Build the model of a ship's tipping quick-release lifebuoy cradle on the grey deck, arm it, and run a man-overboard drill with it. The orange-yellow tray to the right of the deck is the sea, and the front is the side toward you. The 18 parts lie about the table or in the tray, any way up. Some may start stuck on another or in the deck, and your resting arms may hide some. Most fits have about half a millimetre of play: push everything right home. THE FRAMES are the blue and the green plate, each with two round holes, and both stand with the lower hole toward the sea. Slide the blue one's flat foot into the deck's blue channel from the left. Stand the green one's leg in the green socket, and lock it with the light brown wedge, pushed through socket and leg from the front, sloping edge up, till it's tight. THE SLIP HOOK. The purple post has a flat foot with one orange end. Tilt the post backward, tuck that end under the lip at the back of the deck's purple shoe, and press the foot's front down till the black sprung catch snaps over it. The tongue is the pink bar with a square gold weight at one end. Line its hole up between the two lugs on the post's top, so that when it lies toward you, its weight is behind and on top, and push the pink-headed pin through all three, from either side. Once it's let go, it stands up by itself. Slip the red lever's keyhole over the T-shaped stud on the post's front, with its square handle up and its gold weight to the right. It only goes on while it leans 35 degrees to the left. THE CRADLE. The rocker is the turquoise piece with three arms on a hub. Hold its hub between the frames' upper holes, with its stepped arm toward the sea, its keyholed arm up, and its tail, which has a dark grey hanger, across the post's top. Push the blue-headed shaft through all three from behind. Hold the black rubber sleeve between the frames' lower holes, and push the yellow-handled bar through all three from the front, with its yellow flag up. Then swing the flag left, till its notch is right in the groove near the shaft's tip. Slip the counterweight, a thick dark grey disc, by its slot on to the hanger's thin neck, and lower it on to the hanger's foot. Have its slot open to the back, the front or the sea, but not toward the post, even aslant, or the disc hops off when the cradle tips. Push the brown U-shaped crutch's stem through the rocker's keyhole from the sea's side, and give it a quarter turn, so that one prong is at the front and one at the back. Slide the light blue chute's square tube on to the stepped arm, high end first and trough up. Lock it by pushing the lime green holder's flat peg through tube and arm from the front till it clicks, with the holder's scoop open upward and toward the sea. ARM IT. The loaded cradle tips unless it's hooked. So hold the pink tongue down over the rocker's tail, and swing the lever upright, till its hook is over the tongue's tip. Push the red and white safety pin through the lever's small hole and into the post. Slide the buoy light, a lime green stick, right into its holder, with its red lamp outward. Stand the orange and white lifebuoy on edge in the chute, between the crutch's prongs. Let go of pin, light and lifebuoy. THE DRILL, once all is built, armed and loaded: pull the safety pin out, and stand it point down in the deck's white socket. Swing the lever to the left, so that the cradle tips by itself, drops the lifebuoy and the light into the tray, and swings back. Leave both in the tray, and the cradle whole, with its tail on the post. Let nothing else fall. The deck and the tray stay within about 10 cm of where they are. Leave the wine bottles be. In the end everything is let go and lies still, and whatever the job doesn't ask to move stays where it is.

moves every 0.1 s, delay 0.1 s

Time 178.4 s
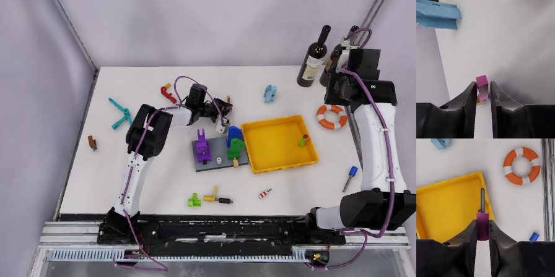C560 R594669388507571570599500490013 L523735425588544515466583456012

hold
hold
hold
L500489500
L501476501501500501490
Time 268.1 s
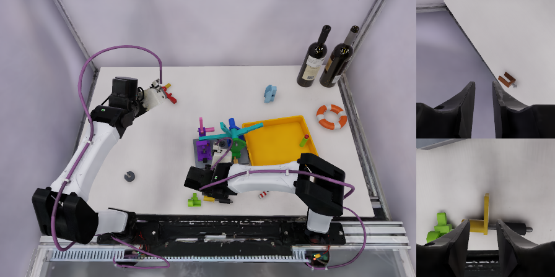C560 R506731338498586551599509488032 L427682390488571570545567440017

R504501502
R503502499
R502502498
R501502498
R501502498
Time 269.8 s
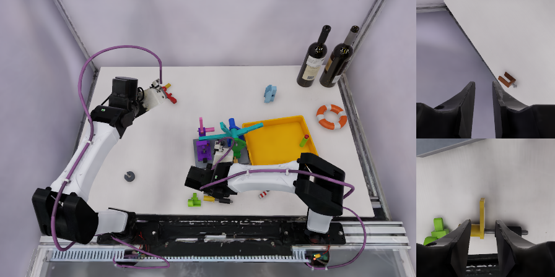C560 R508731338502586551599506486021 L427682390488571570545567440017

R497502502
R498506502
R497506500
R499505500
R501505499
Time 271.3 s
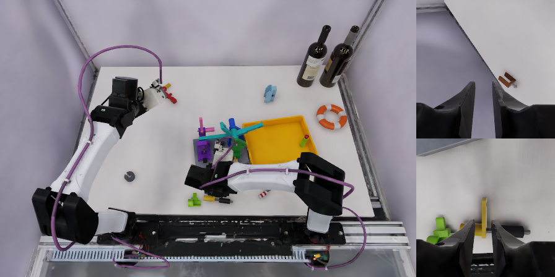C560 R507732338500587550599508486020 L427682390488570570545567441017

R500505501
R500512502500500498500
R499518503
R499522505500500497500
R499523506
R497516506
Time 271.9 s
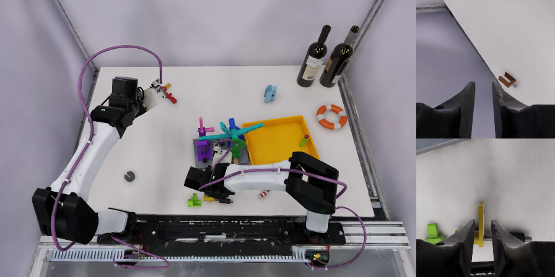C560 R507738339503587549599504486020 L427682390488570570545567441017

R497511505
R496504504
R497501503
R497501503
R498501503
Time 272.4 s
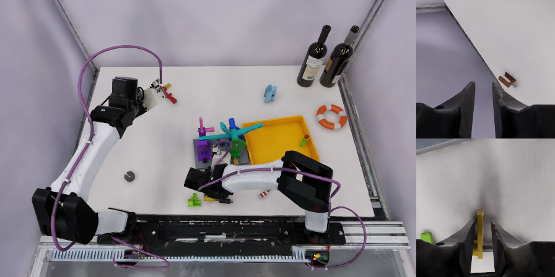C560 R507741339503587549599504487020 L427682390488570570545567441017

R498501503
R498501503
R498501503
R498501502
hold
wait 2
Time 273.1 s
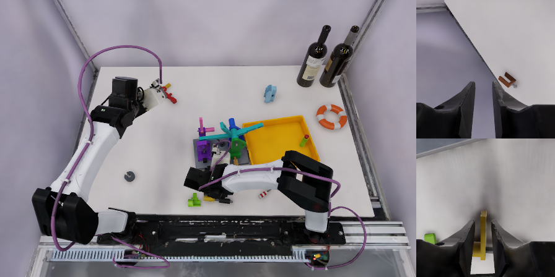C560 R506741340502587550599506487020 L427682390488570570545567441017

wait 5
R501501500500501500479
R501501500500500500479
R501501500500500500487
R501501499499500500494
R501501499499500500494
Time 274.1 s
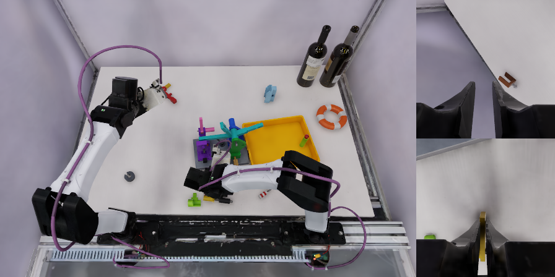C560 R506741340502586550599506486006 L427682390488570570545567441017

R501501499499500500494
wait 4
R500490500 L500500500500500500516
R500480502500500500494 L500500500500500500516
R501462505500498500494 L500500500500500500512
R503444509500496499494
R503424515499485498495 L500499499
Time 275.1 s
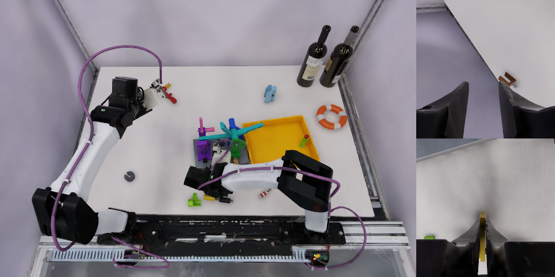C560 R508739342505587550599503485005 L427682390488570570545567441032

R502408520499475498495 L501497499
R505403523501464497495 L502488497
R510407524503457494495 L504480495501499499500
R514415522508452493495 L514474493504497493500
R514418522512450494495 L524475490506495488500
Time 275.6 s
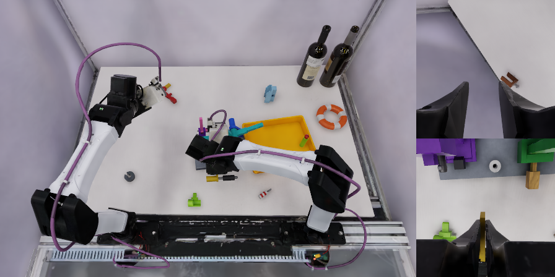C560 R508712354492586551599500515005 L428676390489568572546568443032

R513421522518450499495 L545490489511490475500
R509419524522450505495 L559501491515486465500
R505421524526451512495 L571510491517483454500
R502427522528452516495 L576516491517482447500
R499435517529454520495 L574514489514483443500
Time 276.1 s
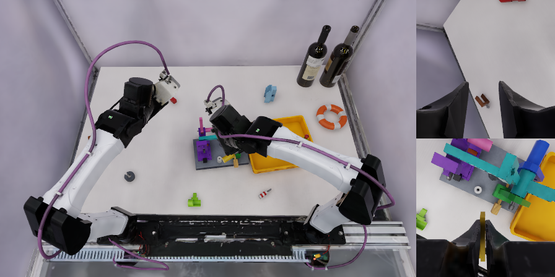C560 R514691365465576555581495559005 L451675385507556583573554458032

R493437514529454524495 L573508487513484440500
R490438511529455529495 L570501483510486438500
R487436508530455533495 L568497479508488436500
R486437502529456537495 L564494474504490436500
R485436496529457539495 L560493471501492436500
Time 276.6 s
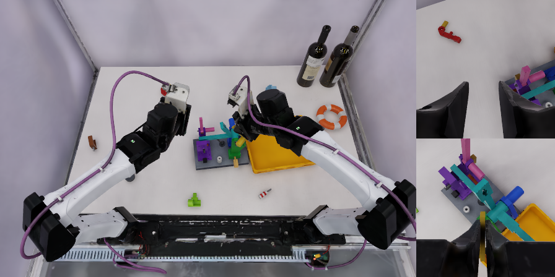C560 R518682373428551548555499583005 L479679376530534589595498469032

R485436490528459540495 L555490467497495436500
R486435486528461539495 L550489464494497437500
R486439482525467533495 L543488461490499438500
R488445481522473526495 L539486460488501438500
R489455481517480517495 L531488461486502442500
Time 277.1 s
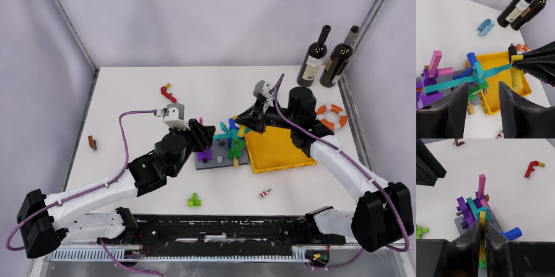C560 R516673375405511528528502596005 L501676360548512587570435470032

R492462483514486511495 L525489463484503445500
R495468485512490507495 L518494474486503455500
R497474488510493504495 L514498485488502464500
R498479489509494503495 L515507507492500479500
R498481490508495502495 L519518522495498491500
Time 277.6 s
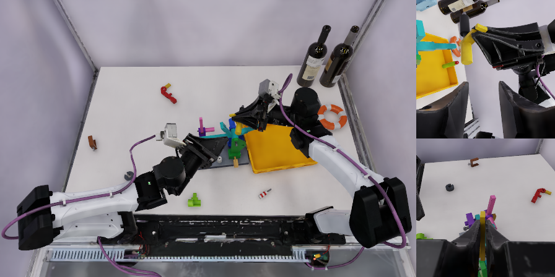C560 R514668372402502520520498598005 L511672350554496584525405479032

R499482492507496502495 L517520522497499498500
R499484493506497502495 L511511516
R500485495506498502495 L506496505501501497500
R500488498504500501495 L505490501501502496500
R499493500 L504494501
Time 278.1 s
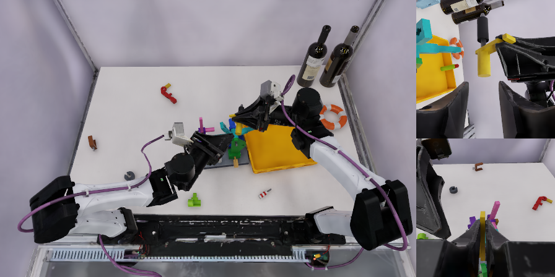C560 R514664369401499516516492599005 L514678355553498585525405483032

R499497502 L504497501
R499500503 L503498501
R500502502 L503498501
R500503502 L502499502
R500503502 L502500502
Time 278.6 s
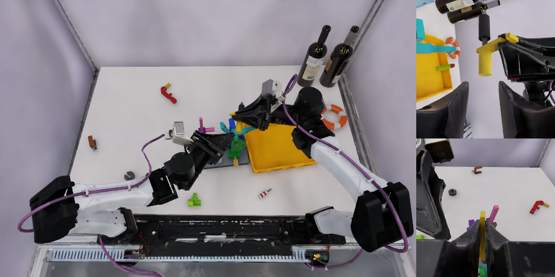C560 R514662369401499515516491598005 L515677355554497584523404482032

R500503502 L501502501
R500502502 L501503500
R500502502 L500502500
hold
hold
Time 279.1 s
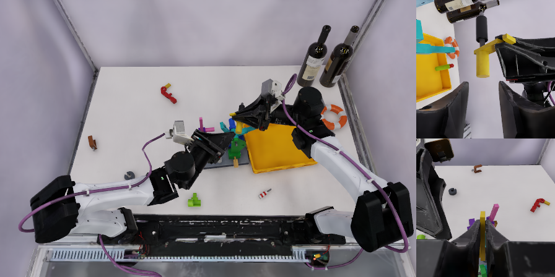C560 R514663370401499516516493598005 L515677355554497584523404482032

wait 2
L503501502
L505500503500500499500
L510501507499500499500
L513500510498499498500
L516498513
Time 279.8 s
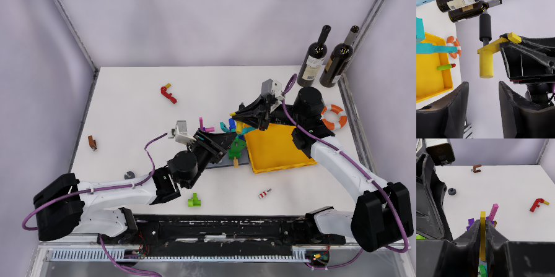C560 R514663370401499517517492598005 L518679357554499584524404484032

L517498514
L514498512
L511497510
L506495505
L503494502
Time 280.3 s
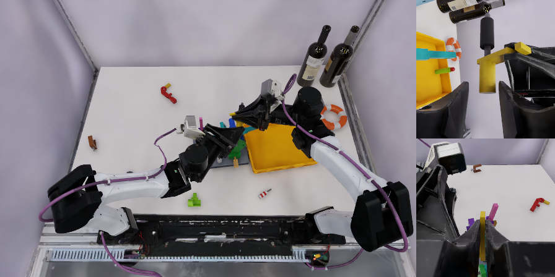C560 R514663370401499517517493598005 L523680361553500585524404485032

L501495501
L500496500
L500496500
L500496500
L500497500
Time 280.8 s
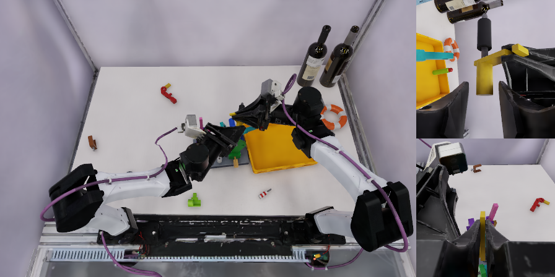C560 R514663370401499517517493598005 L523679362553499585523404485032

L500497500
L500498500
hold
L500499500500500500468
L500500500500500500468
L500500500500500500479
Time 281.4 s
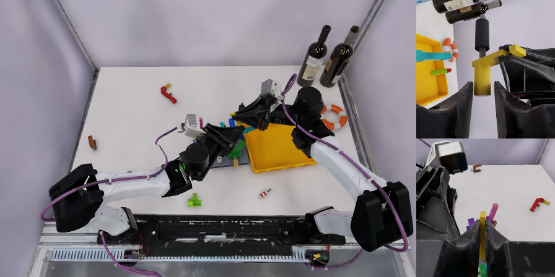C560 R514663370401499517517492598005 L523679362553499585523404485018

L500499500500500500483
L500499500500500500483
L500499500500500500483
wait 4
R500500500500500500514
R500501500500500500512
R501500500500500500511
R502500499
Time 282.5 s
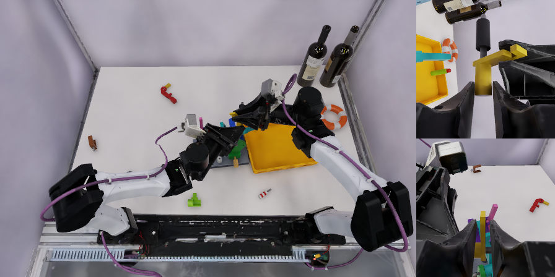C560 R514662370401499517517492598017 L524678362553499585522404484018

R510499497 L499502500
R517496495 L499502500
R528493493 L499502500
R535491489
R526493488
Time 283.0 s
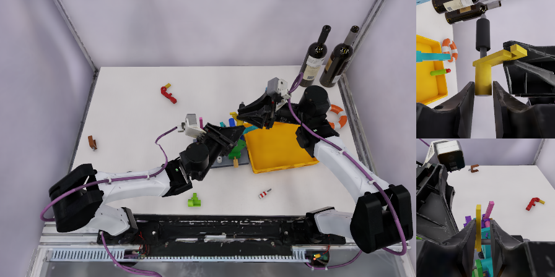C560 R521660371402498519519490598017 L524678362553499585523404484018

R515499488497497499500
R504505489495496499500
R501507492495497499500
R501506494495498499500
R501505495496499499500
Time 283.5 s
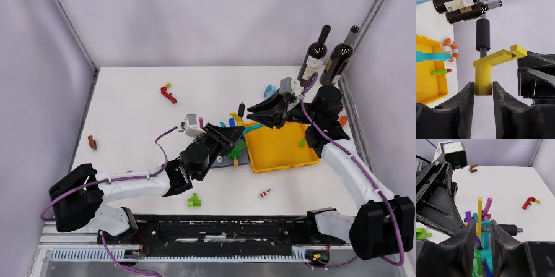C560 R524658369401498517517489598017 L523678362553499585523404485018

R501505496496499499500
R501503497
R501501498
hold
hold
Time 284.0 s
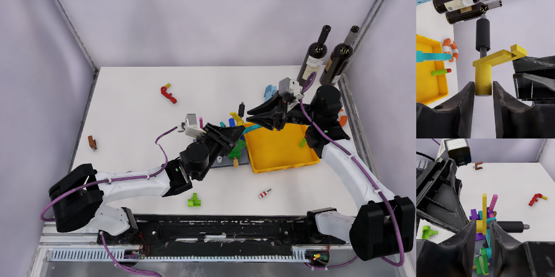C560 R524660368401500516516493598017 L523678362553499585523404485018

hold
hold
hold
hold
R500502502493501501516
R500505503487502501516
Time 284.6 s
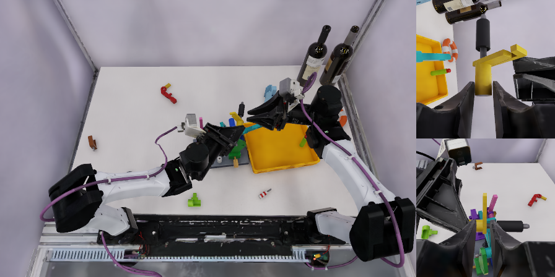C560 R525660368401500516516492598021 L523678362553499585523404485018

R501508506474505503512
R501511509463508504500
R502514513451511506500
R502515517444514507500
R502513518441516508500
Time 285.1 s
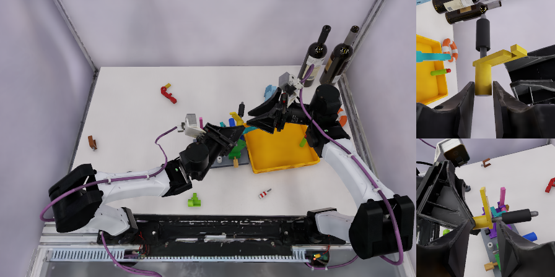C560 R525665370402503522522529593033 L523678362553499585523404485018

R502511518440517509500
R502510519441518510500
R502510520442519510500
R502510520444519511500
R502509521446520511500
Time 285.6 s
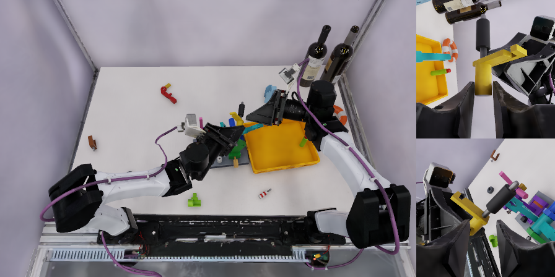C560 R527672375407514535531581550033 L523678362553499585523404485018

R502507519454518510500
R502505518461516509500
R502502514474511506500
R501500511484508504500
R501498509492505502500
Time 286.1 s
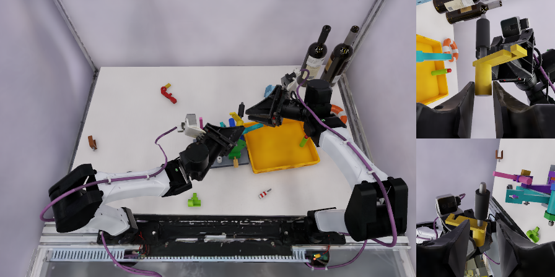C560 R528676378412523541528596507033 L523678362553499585523404485018

R500497508496503502500
R500497507498502501500
R500497507
R500497506
R500499504
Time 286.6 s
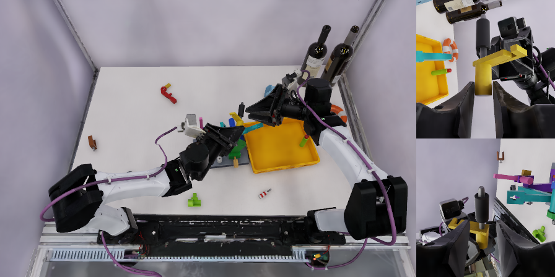C560 R528675379412524542527596503033 L523678362553499585523404485018

R500500502
hold
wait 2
R497500500
R495501500
R489502501
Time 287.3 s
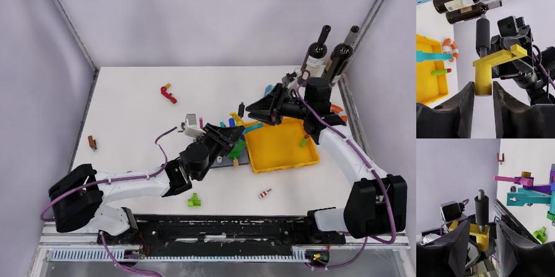C560 R528676380413524543527596502033 L523678362553499585523404485018

R483504501
R479505501
R477506500
R482505501
R486504501
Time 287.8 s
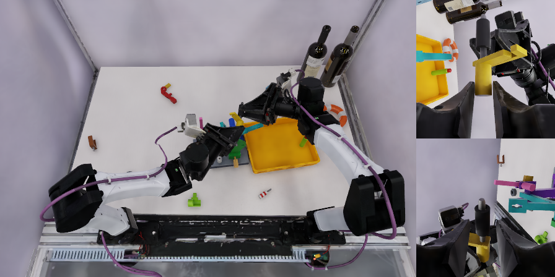C560 R523677381413524543527596502033 L523678362553499585523404485018

R491503500
R493502498
R495502497
R495502497
R495502496
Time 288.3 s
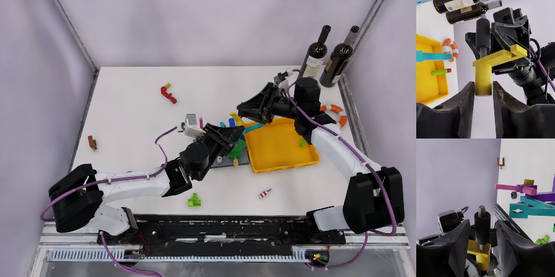C560 R522677382413524544527596502033 L523678362553499585523404485018

R495502496
R495503496
R497503497
R499503498
R500504499
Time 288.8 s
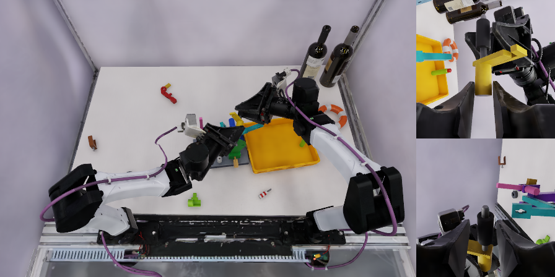C560 R521676381413523543527596503033 L523678362553499585523404485018

R501504499
R501504499
R501503499
hold
hold
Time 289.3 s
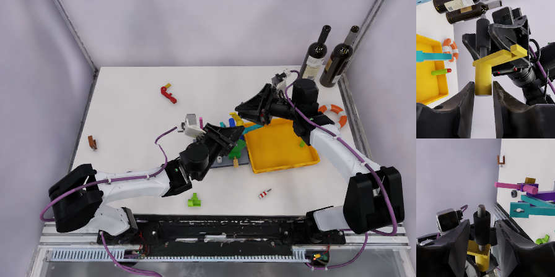C560 R521678381413524543527596502033 L523678362553499585523404485018

hold
hold
R500499500500500501467
R500499500500500501467
R500499500500500501478
R500499500500500500483
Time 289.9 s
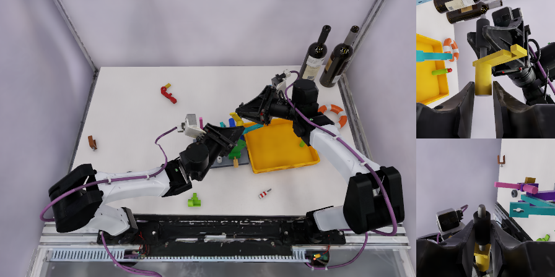C560 R521678381413523543527596502017 L523679362553499585523404485018

R500499500500500500483
R500499500500500500483
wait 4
R502500505
R503500510
R504499517
R503498522
R506496527 L502498498
R507496527 L502498498
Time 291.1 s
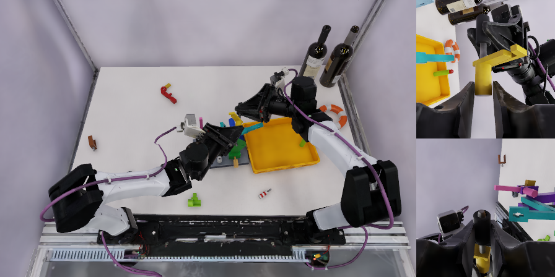C560 R520678385412523542526597501017 L523679362552500585524404485018

R507495526 L502498498
R506496524 L501498499
R506496522 L501498499
R506497520 L501499499
R505497514 L501499499
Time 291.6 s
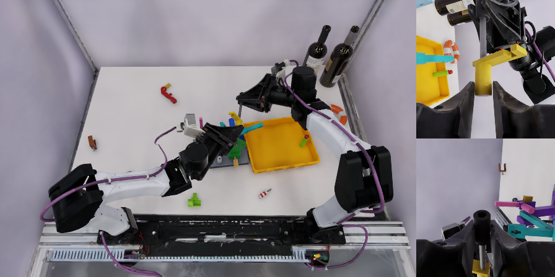C560 R522677394413523543526597501017 L523678362552499585523404485018

R504498508
R503497502
R502495501
R502495501
R502495501
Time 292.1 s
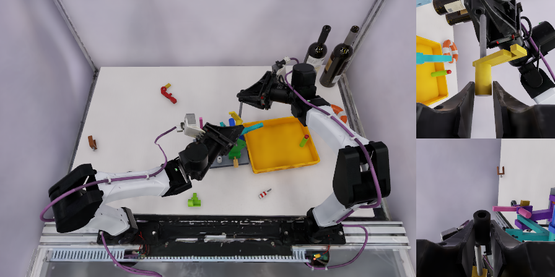C560 R523678395413524543526596500017 L523678362552499585523404485018

R502495501
R501498501
hold
hold
hold
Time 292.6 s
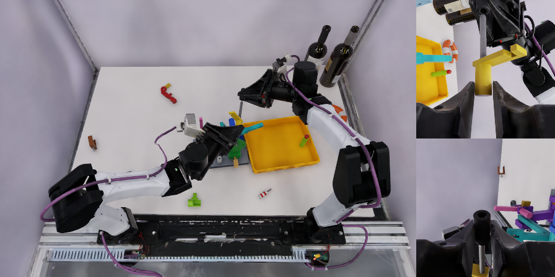C560 R523677396412523542527596502017 L523678362552499585523404485018

hold
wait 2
R508504502500499498490 L500500500500500500490
R516509504499497495490 L500499500501501499490
R527513506498495494490 L501500499
R534517505497494493490 L502500498500500500490
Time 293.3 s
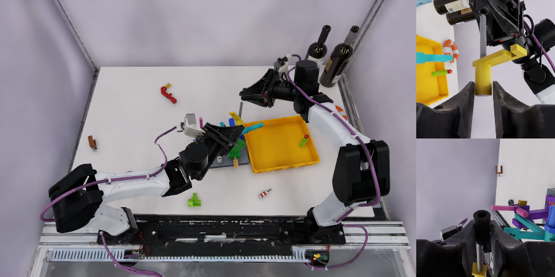C560 R527677398413526542529596503017 L523678362553499585523404485018

R543518498495491494490 L506506495499498502490
R549518492494489495490 L512511491498497505490
R557517485495487499490 L519521485497493510490
R561519478494486503490 L524529484495489515490
R549533469494486507490 L523535482496486518490
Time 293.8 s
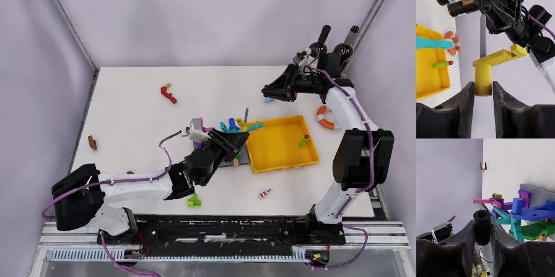C560 R549682402412532536536593503017 L529682355554504584528405486018

R535544463494487510490 L517539481496484520490
R510562455495486510490 L507542485497483519490
R495572453496487508490 L501544488498483518490
R477575453496487506490 L496545491498483517490
R468571457497489504490 L494546492499484516490
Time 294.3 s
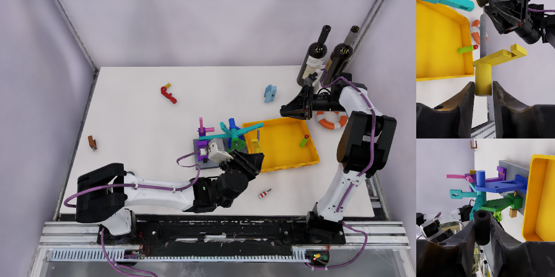C560 R559707391407530523530595499017 L537696344544518588549413494018

R461549469501491503490 L492544493500485515490
R457531481503493503490 L489543494501485514490
R460514492504497503490 L487540496502486513490
R463502497503499503490 L486536497504487513490
R467493498502500503490 L484533500505488512490
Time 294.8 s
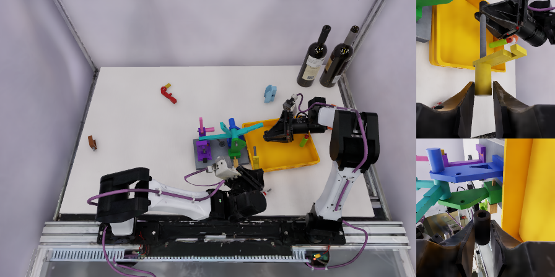C560 R544724381405529514529596500017 L537711339532527591562421501018

R470487499503500503490 L483530502506488512490
R476487498502500503490 L483523510507489510490
R481490495 L484517517508490509490
R483492495 L486506519507492506490
R484493493 L488500520507493504490
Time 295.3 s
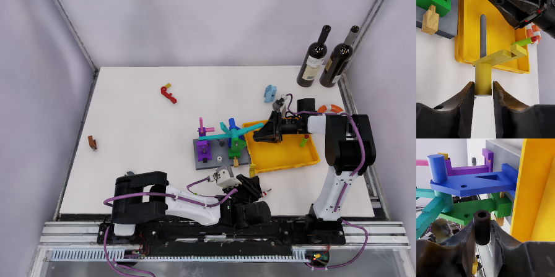C560 R537722382405526515527596504017 L534720338526528592568427503018

R483492492 L488499518506494504490
R482492492 L488501516506494504490
R486493493 L487503513505494505490
R489493494 L486504511505494505490
R493495494 L486505511505494505490
